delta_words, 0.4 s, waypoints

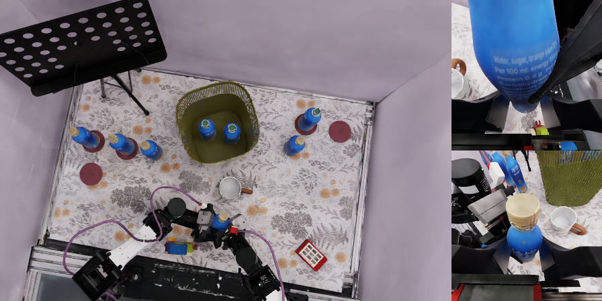R -23 1341 -49, -56 34 76, 83 30 47, 53. L -24 1407 -80, 93 19 -30, -22 -34 -92, 52. Camera 1547, 0 99 14, 100 0 0

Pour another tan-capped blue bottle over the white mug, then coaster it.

R left 10 up 21 near 13 tipaway 19 ccw 3 tipright 8 close 40 L right 5 up 14 away 25 tipaway 18 ccw 2 tipright 10 close 40
